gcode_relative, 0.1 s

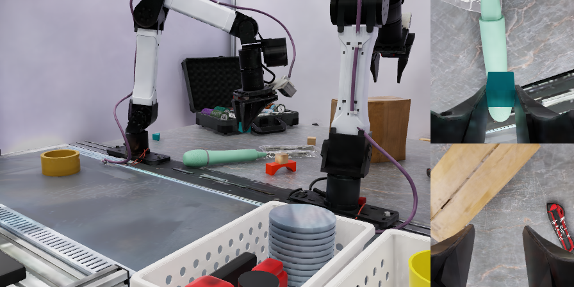R 371 -227 234, 55 12 -82, 20 -98 0, 49. L 161 59 104, 12 -6 -99, -45 -89 0, 25. Camera -809 -694 339, 73 64 -23, 66 -75 0

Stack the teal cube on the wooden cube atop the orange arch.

T2 G91 G1 X-2.3 Y-10.8 Z-0.7 A0.2 B0.1 C0.4 S0.0
